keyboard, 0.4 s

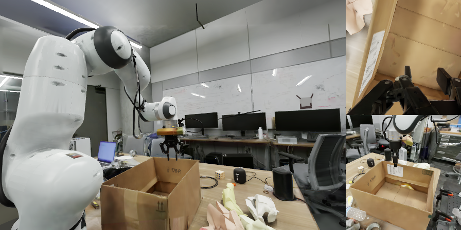R -17 225 808, 2 100 0, -100 2 8, 40. Camera 538, 0 -3 100, 100 6 0

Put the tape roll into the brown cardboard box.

> a43 w21 e1 l1
